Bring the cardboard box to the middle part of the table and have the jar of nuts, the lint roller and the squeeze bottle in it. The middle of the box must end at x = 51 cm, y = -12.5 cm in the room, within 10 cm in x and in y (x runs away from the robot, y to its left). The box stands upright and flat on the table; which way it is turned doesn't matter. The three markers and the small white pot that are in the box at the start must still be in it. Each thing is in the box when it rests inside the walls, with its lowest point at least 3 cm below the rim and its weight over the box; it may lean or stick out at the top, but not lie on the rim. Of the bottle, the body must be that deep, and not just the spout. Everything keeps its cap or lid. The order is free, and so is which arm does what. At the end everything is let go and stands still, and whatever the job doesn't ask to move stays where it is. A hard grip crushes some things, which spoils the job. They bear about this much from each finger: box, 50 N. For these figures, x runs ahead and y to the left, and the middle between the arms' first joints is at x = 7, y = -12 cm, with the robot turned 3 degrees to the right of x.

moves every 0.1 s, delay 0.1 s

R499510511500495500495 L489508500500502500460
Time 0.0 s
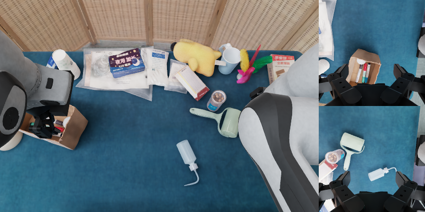C569 R565648291498600498497498400085e561562175 L438644298499600501497501400085e436563178

R498521522500490500495 L478517500500504500460
R498528529500487500500 L470523500500506500460
R497536534499484500500 L463530500499507500468
R497539537499482499500 L461533500499508500477
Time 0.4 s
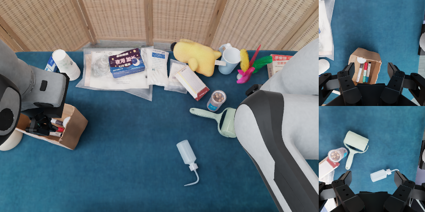C569 R564652296498600499504499400080e561560180 L433647298500600502494502400058e436562178

R498537537499483499500 L462533500499508501486
R498536538499482499500 L462533501499508501495
R499536539499482499500 L462533501499508501500
R499534538499482499500 L463532501499508501500
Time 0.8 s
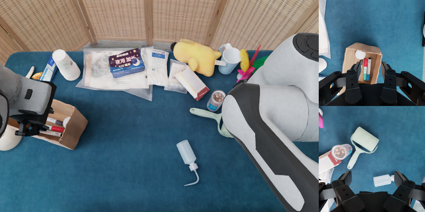C569 R563662305499600499519500402080e562556194 L423654298500600501488501401040e435561181

R500536539499482499500 L462533500499508501500
R499537540499482499500 L462533500499508501500
R500536539499483499500 L463532500499508501500
R499537540499482499500 L462533500499508501500
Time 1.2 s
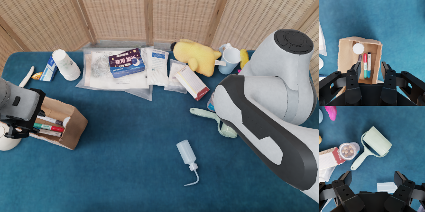C569 R562671315499600499535500406080e563554209 L413662298501600501481501402040e434559186

R499537540500482499500 L463533500499508501500
R499535538500483499500 L464532499499508501500
R500527529500487499500 L473526499498506501500
R500523525499489500500 L476523499498506501500
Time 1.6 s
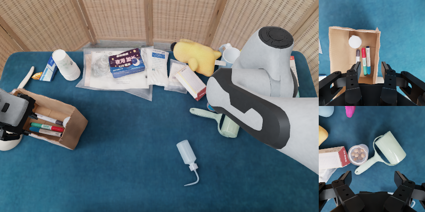C569 R562680324500600499549499413080e562555224 L404669298501600501475502403040e432557192

R500520522500490500500 L479520500499506502500
R500517520500491500500 L479517501499505502500
R499516518500492500500 L480516500499504502500
R499515516500493500500 L482514500499504501500
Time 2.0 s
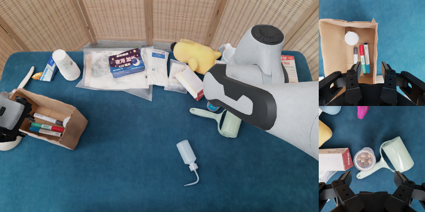C569 R562685330501600499556499417080e562557233 L400674298501600501471501404040e431556196

R499513514500494500500 L483512500499504501500
R499512513500495500500 L484511501499503502500
R499511512500495500500 L484510501499503502500
R499511512501495500500 L484510501499503502500
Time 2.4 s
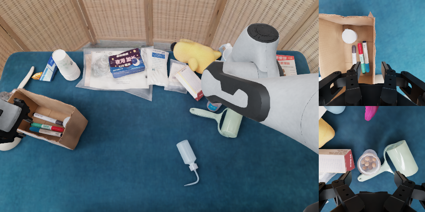C569 R562688333501600499560498420080e561558237 L397676298502600501470501405040e430556198

R499510510501495501500 L485510501499503502500
R499509508500496501500 L487508501499502502500
R499507505500497501500 L489507501
R499505505 L491505501
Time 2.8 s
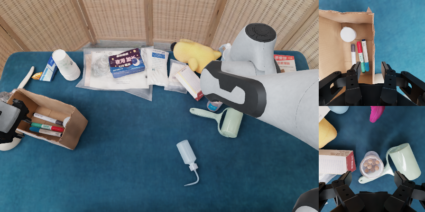C569 R562690335501600499562498422080e561559239 L395677298501600501469501405040e430555200

R499504504 L491505501
R499504503 L491504501
R499504503 L491504501
R499503502 L492504500
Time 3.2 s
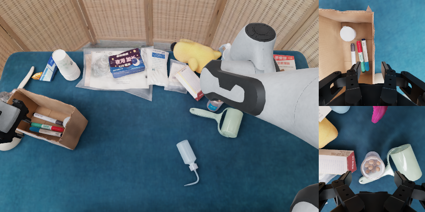C569 R562690335501600499563499423080e561559240 L395678298501600501468501405040e430555201

R499502501 L495503500
L497502500
hold
hold
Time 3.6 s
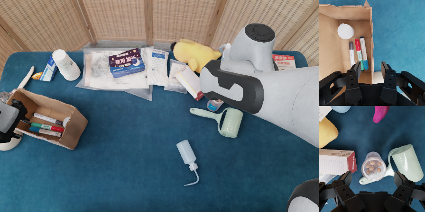C569 R561691336500600499564499423080e561559241 L393679298500600500467500405040e430555203

hold
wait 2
R501512499 L501513499
R502526499 L501526499
R502530498 L502539498
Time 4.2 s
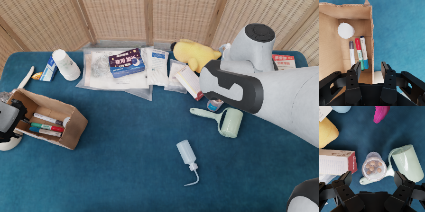C569 R561692336500600499564499423080e561560242 L392679298499600500467500406040e430555204

R502532497 L504547496499499499500
R502524497 L505543496
R501516497 L506535498
R501508498 L507524500
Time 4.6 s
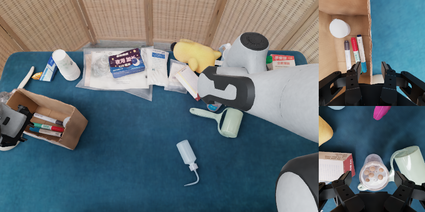C569 R562699336501600499563499423080e560562247 L391689297498600500467500405040e428554212

R501503498 L508516502
R500501498500500500460 L509509502501499498460
R500500498500500500460 L509505502501499497460
R500500498500500500460 L509503501501499497464
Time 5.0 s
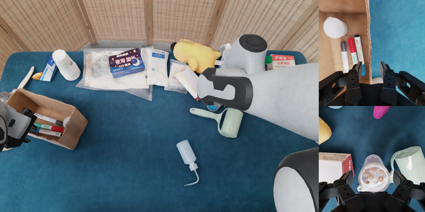C569 R562701336501600499563499423071e560563248 L391695297498600499467498406031e428554218

R500500498500500500460 L509503501501499497473
R500500498500500500460 L509503501501498498482
R500501498500500500460 L509503501501498498491
R500501498500500500460 L508503501
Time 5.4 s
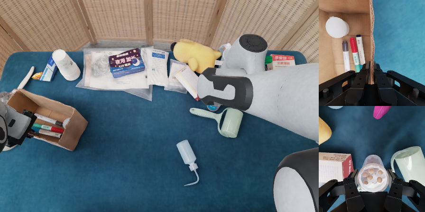C569 R562701336501600499563499423053e560563248 L391695297498600499467499406004e428554218

R500501498500500500460 L508503500
R500501498 L508503500
R500501498 L507503500
R500501498 L507503500
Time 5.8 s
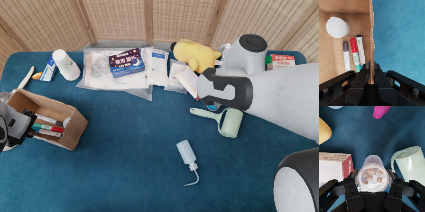C569 R562701336501600499563499423053e560563248 L391695298499600500468500405004e427554218

R500501498 L507503499
R500501498 L507503499
R500486498 L507495499
R500471498 L507488499
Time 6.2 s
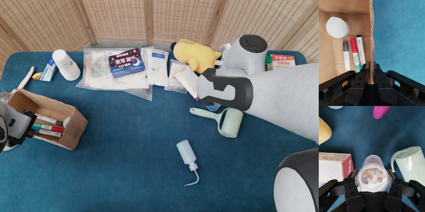C569 R562701336501600499563499423053e560562248 L391695298499600500468500405004e427554218

R500459498 L507483499
R501459498 L507481499
R501458498 L506478498
R502462498 L505477498
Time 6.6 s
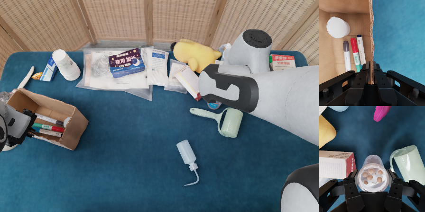C569 R562695336500600500563500423053e561560244 L392694298499600500468500405004e428554217

R502466497 L504477498
R503470498 L503478498
R503474498 L502479498
R503477499 L501481498
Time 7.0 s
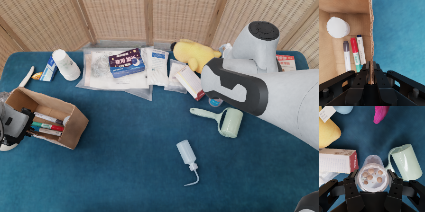C569 R561687336499600500563501423053e561558238 L393691298501600501468501405004e428554213

R503478500 L500482498
R504479500 L500483498
R504479501 L499483498
R504479501 L499483498
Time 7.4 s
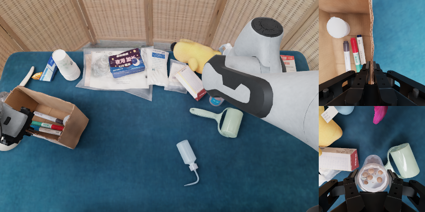C569 R561684335499600500563501423053e561557236 L393689298501600501468502405004e428554211

R504482501 L498484498
R504485501 L498485498
R504487501 L497486498
R504488501 L497486498
